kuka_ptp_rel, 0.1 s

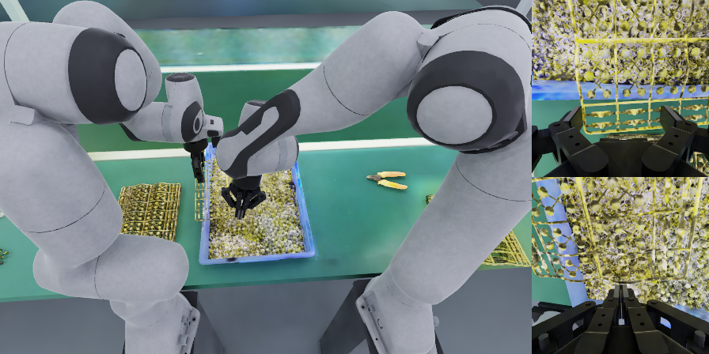R joints 36 5 16 -143 34 143 -22, 242 91 116, -29 21 -93, -2 -98 -22, 1. L joints -9 3 -2 -148 -2 147 32, 421 213 103, -7 0 -100, -100 -5 7, 85. Camera -236 50 858, 63 -4 -77, -7 -100 0

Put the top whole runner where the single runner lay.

R: PTP_REL {A1 -0.71, A2 -1.30, A3 -0.52, A4 -1.51, A5 0.36, A6 -0.39, A7 -1.52}
R: GRIP(0.2)
L: PTP_REL {A1 -0.87, A2 0.65, A3 -0.82, A4 0.99, A5 -0.11, A6 -0.41, A7 -1.26}
L: GRIP(84.9)
